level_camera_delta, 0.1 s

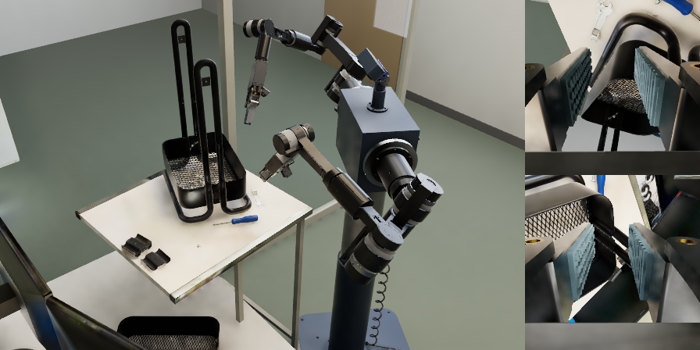R -48 945 1730, -19 74 -65, 22 -61 -76, 25. L 20 1038 1519, -29 78 55, -73 19 -66, 31. Camera 1251, 0 56 83, 100 0 0

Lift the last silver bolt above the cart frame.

R499501499500500500502 L484512499493504501501
